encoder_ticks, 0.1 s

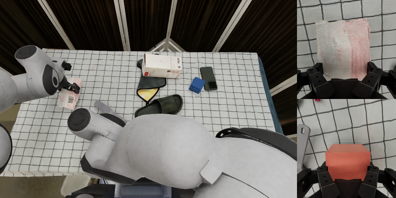R joints 21 25 31 -129 -24 149 126, 320 186 62, 0 1 -100, -98 17 0, 60. L joints 14 24 2 -124 -2 149 -21, 542 406 60, 0 0 -100, -11 -99 0, 77. Camera 216 -13 835, 36 0 -93, 4 -100 1
2288,2336,2396,584,1769,3742,3479,60,2205,2326,2071,633,2026,3744,1807,77

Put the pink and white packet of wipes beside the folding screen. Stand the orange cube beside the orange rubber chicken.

2259,2277,2435,574,1828,3698,3438,20,2202,2318,2074,628,2028,3737,1806,37
